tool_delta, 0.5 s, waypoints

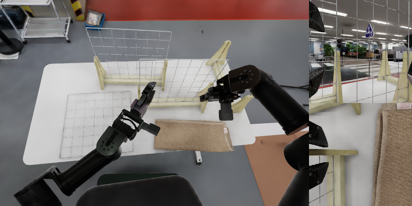R 333 769 411, -2 96 27, -100 0 -6, 32. L 51 664 421, 50 0 87, 0 100 -1, 71. Camera 866, 7 89 45, 100 -7 0

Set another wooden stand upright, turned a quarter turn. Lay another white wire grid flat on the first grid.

R488499508500500500497 L501499515500500500497
